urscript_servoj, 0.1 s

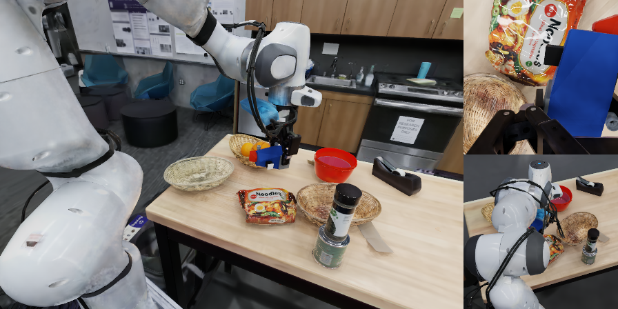R joints -55 -14 41 -134 11 126 14, 474 -103 147, 1 -2 -100, 57 82 -1, 64. Camera -109 -322 497, 73 48 -49, 56 -83 2
servoj([-0.9559, -0.2422, 0.7206, -2.3396, 0.1886, 2.1911, 0.2486])
rq_move(70)

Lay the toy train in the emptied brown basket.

servoj([-0.9959, -0.1752, 0.6896, -2.2551, 0.1483, 2.1408, 0.1957])
rq_move(186)
